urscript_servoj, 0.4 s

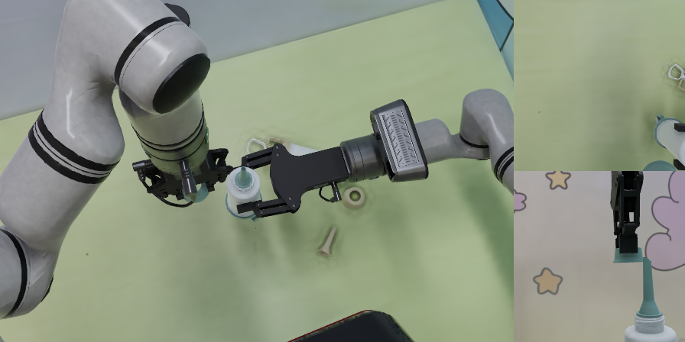R joints 23 107 -103 -40 -47 -84 57, 323 -22 210, 14 99 -1, 99 -14 1, 42. L joints -95 -93 102 66 -77 -121 -60, 321 36 320, 0 0 -100, -13 -99 0, 28. Camera 125 43 1007, 26 -11 -96, -39 -92 0
servoj([0.4031, 1.8697, -1.7921, -0.6986, -0.8221, -1.4732, 1.0014]) # right
rq_move(84) # right
servoj([-1.6599, -1.6153, 1.7845, 1.1461, -1.3521, -2.1078, -1.0550]) # left
rq_move(139) # left

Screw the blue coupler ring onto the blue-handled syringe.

rq_move(255) # right
servoj([-1.8231, -1.5906, 1.8874, 0.9730, -1.4504, -2.0408, -1.0351]) # left
rq_move(255) # left
